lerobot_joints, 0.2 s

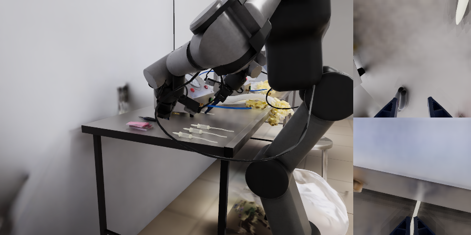R joints -6 -62 43 -119 -10 41 -36, 352 -226 11, 61 21 -76, 25 -97 -6, 3. L joints -14 54 -33 -106 -103 -36 60, 375 113 58, 37 -66 -66, -3 70 -71, 26. Camera -117 952 265, 47 -86 -22, -88 -48 0
{"right_j1.pos": -6.1, "right_j2.pos": -61.9, "right_j3.pos": 42.6, "right_j4.pos": -119.4, "right_j5.pos": -9.9, "right_j6.pos": 40.8, "right_j7.pos": -35.8, "right_grip.pos": 3, "left_j1.pos": -14.4, "left_j2.pos": 54.4, "left_j3.pos": -32.8, "left_j4.pos": -105.9, "left_j5.pos": -102.8, "left_j6.pos": -35.7, "left_j7.pos": 60.4, "left_grip.pos": 25}

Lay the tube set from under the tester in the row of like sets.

{"right_j1.pos": -5.9, "right_j2.pos": -61.7, "right_j3.pos": 42.7, "right_j4.pos": -119.2, "right_j5.pos": -9.7, "right_j6.pos": 40.5, "right_j7.pos": -35.8, "right_grip.pos": 0, "left_j1.pos": -14.4, "left_j2.pos": 54.4, "left_j3.pos": -32.8, "left_j4.pos": -105.9, "left_j5.pos": -102.8, "left_j6.pos": -35.7, "left_j7.pos": 60.4, "left_grip.pos": 25}
